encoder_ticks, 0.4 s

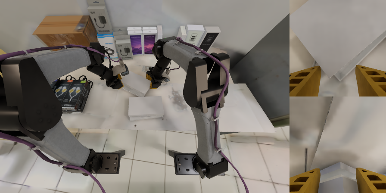R joints 18 142 121 -76 -25 88, 406 -21 32, -23 38 -90, -93 -34 9, 45. L joints -1 115 83 -49 27 67, 403 152 58, 13 -45 -88, -94 -34 4, 44. Camera 84 3 525, 43 2 -90, 1 -100 -2
2256,3658,3426,1182,1759,3047,45,2041,3354,2991,1487,2353,2809,44

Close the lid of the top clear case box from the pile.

2243,3634,3386,1196,1729,3068,44,2032,3395,3018,1453,2340,2826,44
